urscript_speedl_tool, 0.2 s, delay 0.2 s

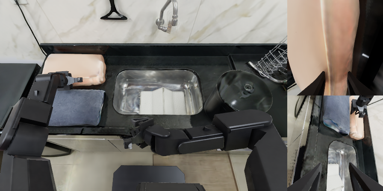R -49 597 176, -66 56 51, -2 -69 73, 50. L -435 709 477, -4 84 55, 6 55 -84, 36. Camera 931, -1 88 47, 100 1 0

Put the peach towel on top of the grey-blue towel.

speedl(in_tool([0.000, 0.000, 0.000, 0.00, 0.00, 0.00]), a=5) # right
rq_move(127) # right
speedl(in_tool([0.002, -0.002, 0.000, 0.02, 0.01, 0.00]), a=5) # left
rq_move(255) # left
